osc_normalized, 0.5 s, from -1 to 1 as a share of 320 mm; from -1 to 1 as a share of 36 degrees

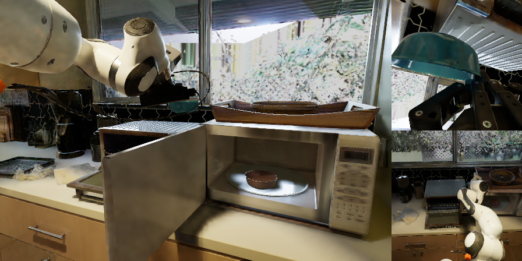R 717 -103 381, 76 33 -55, -49 85 -16, 6. Camera 35 -596 426, 86 48 -18, 49 -87 -1

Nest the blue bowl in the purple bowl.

[-0.156, -0.413, -0.032, -0.002, 0.001, -0.059, 1.00]
